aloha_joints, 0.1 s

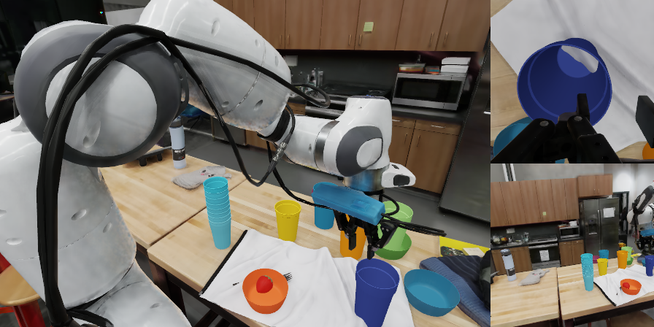R joints -12 -10 -17 -134 -11 126 -2, 415 -252 193, -6 -10 -99, 35 93 -11, 42. Camera -131 -300 660, 76 48 -43, 51 -86 -5
[-0.201, -0.166, -0.292, -2.338, -0.187, 2.191, -0.028, 0.48]

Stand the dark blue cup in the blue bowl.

[-0.208, -0.119, -0.301, -2.401, -0.168, 2.325, -0.041, 0.48]
